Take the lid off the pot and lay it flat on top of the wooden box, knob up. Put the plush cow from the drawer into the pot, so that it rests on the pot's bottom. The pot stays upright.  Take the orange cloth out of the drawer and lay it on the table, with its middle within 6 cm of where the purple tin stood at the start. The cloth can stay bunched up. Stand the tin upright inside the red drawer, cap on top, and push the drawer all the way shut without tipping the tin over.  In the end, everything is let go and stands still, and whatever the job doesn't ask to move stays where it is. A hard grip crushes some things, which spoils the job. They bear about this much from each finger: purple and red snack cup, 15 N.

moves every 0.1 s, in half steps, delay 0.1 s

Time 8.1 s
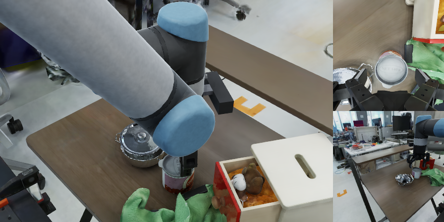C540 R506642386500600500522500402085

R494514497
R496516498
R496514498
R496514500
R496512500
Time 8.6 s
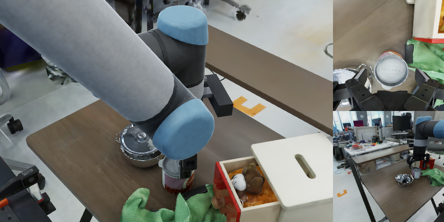C540 R506643386500600500522500402085

R496514498
R496514498
R496512498500500500478
R496510498500500500478
R496508498500500502481
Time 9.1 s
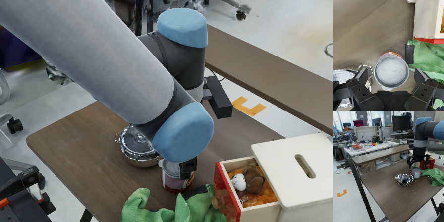C540 R506644386501600500522500402076

R496508498500500502495
R496508498
R498506500
R498504500
R498504500
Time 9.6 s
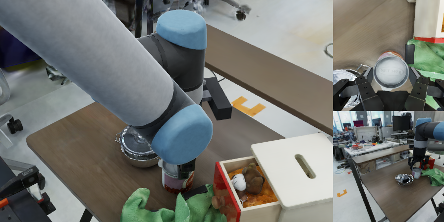C540 R506645386500600500522500402064

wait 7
R500488500
R500476500
R500466500
R502462500
R504460502
